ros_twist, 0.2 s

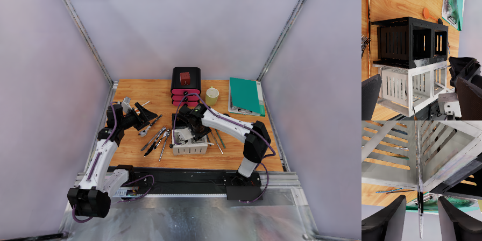R 240 -109 150, 19 -14 -97, 85 52 9, 35. L 259 175 235, 69 -59 -42, 0 -58 81, 84. Camera -183 6 943, 52 2 -86, 0 -100 -2

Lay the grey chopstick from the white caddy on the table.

right_twist: {linear: {x: 0.000, y: 0.000, z: -0.002}, angular: {x: 0.00, y: 0.00, z: 0.00}}
right_gripper: {position: 0.035}
left_twist: {linear: {x: 0.000, y: 0.000, z: 0.000}, angular: {x: 0.00, y: 0.00, z: 0.00}}
left_gripper: {position: 0.084}
